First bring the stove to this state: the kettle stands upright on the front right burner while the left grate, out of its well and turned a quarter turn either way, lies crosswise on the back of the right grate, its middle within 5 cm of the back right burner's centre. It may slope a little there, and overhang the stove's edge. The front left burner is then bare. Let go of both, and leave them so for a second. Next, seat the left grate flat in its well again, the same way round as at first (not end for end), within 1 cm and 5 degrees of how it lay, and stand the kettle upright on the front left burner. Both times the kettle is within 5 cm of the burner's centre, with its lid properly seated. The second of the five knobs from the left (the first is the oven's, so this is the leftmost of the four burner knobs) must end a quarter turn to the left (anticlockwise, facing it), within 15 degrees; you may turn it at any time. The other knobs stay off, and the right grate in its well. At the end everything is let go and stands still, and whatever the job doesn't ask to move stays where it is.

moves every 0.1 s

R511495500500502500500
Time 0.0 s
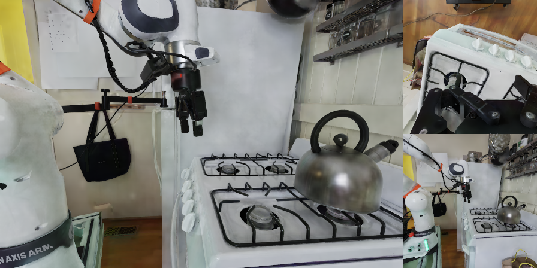C510 R497527367512599497459507591088e386443309

R522490500501503499500
R535484500501505499492
R546480500501507499492
R552478499501508499494
R544484499500506499500
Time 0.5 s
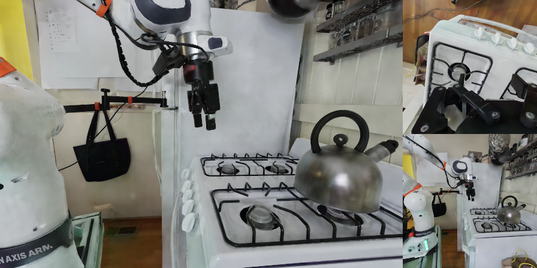C510 R507522367514599500464506593080e391440313

R545484499500506499495
R546483500499507499495
R550480499500508499500
R542483499499507499500
R544483499500507499495
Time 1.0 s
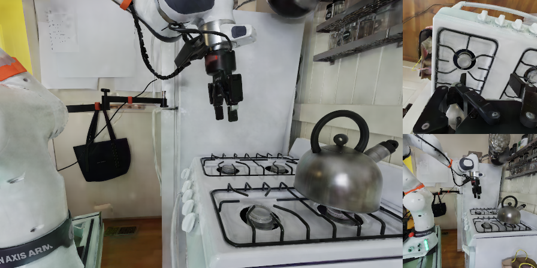C510 R520516367515599500471504595074e401435318

R546482499500507499495
R551479499500507498500
R543483498499506499500
R545484498499506499494
R547484498499507499494
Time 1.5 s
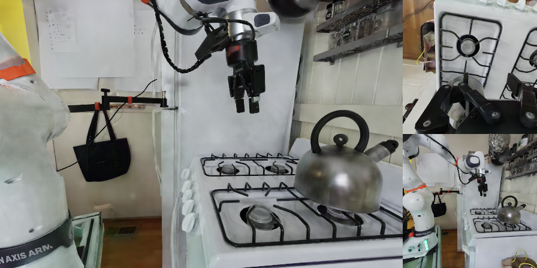C510 R534510367518598501477503597066e411432322

R551482498500508499500
R542485498500507499500
R544486498500507499495
R546486498499507499495
R551484497499508499500
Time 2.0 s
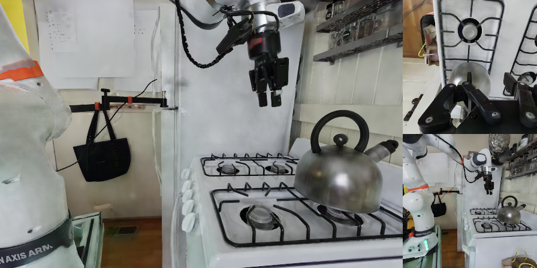C510 R548505367520598501484502599059e421431325

R542487497499506500500
R544488497499506500500
R546489497499506501500
R550487497499507500500
R541490496499506501500
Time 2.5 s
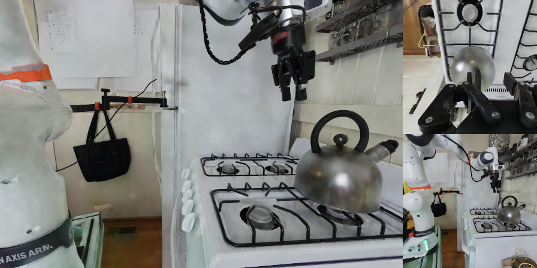C510 R561502368523597502490501600059e432431328

R543491496499506501500
R545492496499506501500
R548491496499506501500
R541492496498505501500
R538494496498505501500
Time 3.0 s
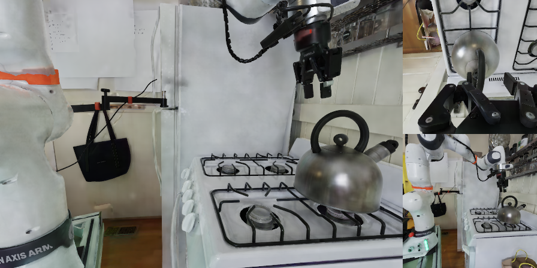C510 R576499368524597502495499600059e445434331

R533495497498504501500
R530495497499504501500
R526495496499504502500
R522495495499503502500
R519495496499503502500
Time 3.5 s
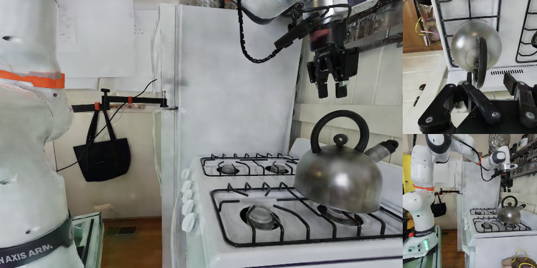C510 R586499368524597501499499600059e454437333

R514496496499503501500
R512496497499503501500
R511496497499502501500
R512496496498502501500
R512496496498502502500
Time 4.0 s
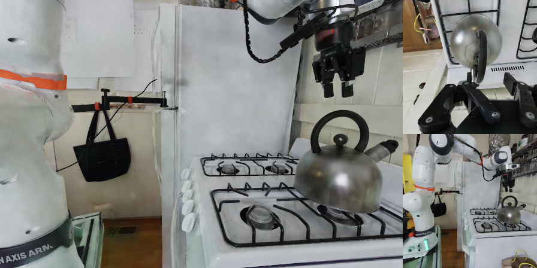C510 R590498368525597501500499600059e457438334

R510497495498502502500
R508497495498502501500
R505497495
R503497495
R503497495
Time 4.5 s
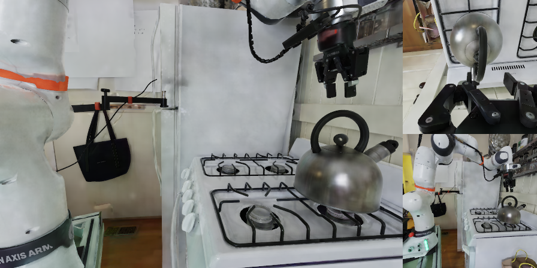C510 R591498368524597501500499600059e459439334

R503497495
R502497496
R502499497
R501500498
hold
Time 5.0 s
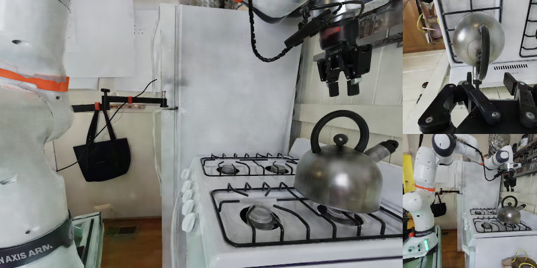C510 R592498367524597499502500600059e460439335

hold
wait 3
R503511501501501500500
R505520502501502500500
R507525502
R509527502501502500500
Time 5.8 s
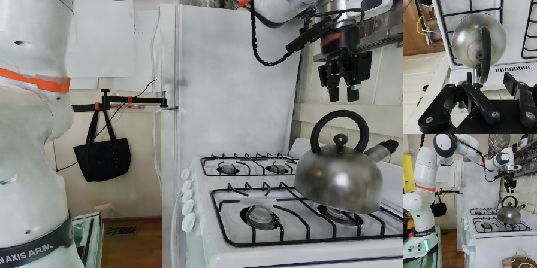C510 R592501367522598499503501600059e462440335

R509524502
R508520502
R507516502
R505512502
R504510501501501497500
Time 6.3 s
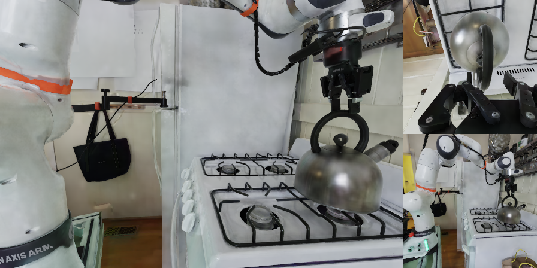C510 R595509367521598499504501600059e465442336

R504510501501501497500
R504511500
R504511500
R503509500
R502506501
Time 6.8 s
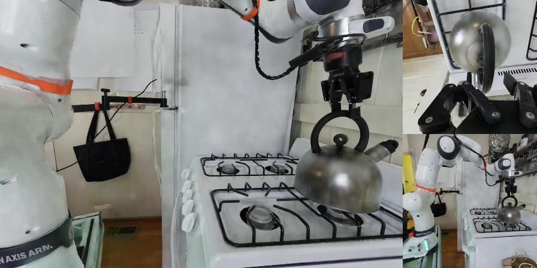C510 R596511367521598498505500600059e466442336

R502504501
R501503501
R501502501500499497460
R501502501500499497460
R500502501500500498460
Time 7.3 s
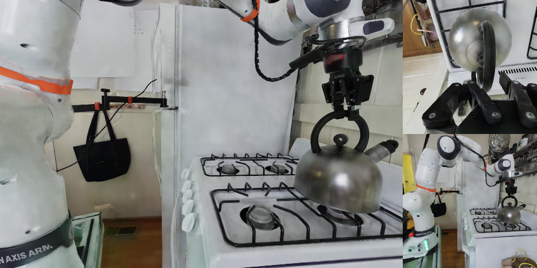C510 R596512367522598499505500600045e466442336

R498501500500500499460
R497499500500500499465
R497498500500500500475
R497497501500500500483
R498497501500500500483
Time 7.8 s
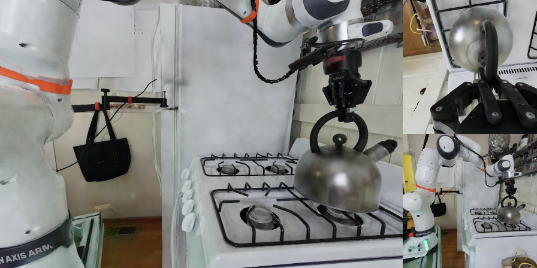C510 R596513367523597498505500600017e465442336

R498497501500500500483
R499497501
R500497500
R500497500
R501497500
R501497499
R501497499
R501497499
R501497499
R500497500
R500498500
R500498501
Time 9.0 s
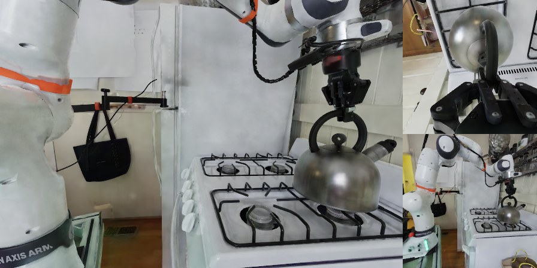C510 R596513367523597498505500600017e465442336

hold
hold
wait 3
R501486500
R501472500
R495462499500498500490
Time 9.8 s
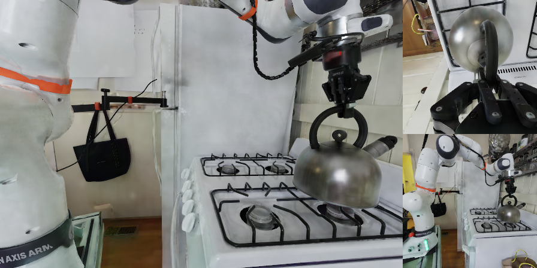C510 R596509367523597498505501600017e464441336

R490458499501496500490
R476470497501490500490
R463484495501484501490
R460496495501483501490
R453504493501482502490
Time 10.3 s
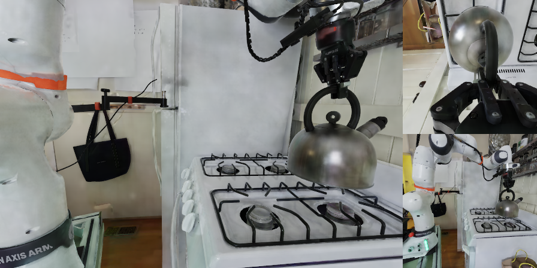C510 R587498366523597500494501600017e455437333

R450507492501480501490
R452507492501481500490
R451507492502480498490
R451506492502480498490
R453506493503481498490
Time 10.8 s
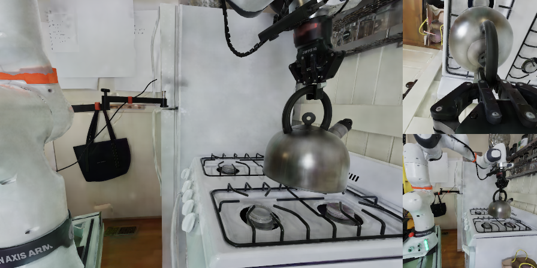C510 R570499363520598505472501596017e440433329

R453505492503481497490
R453505492503480497490
R456505492502481497490
R455505493502481497490
R454505494502480497490
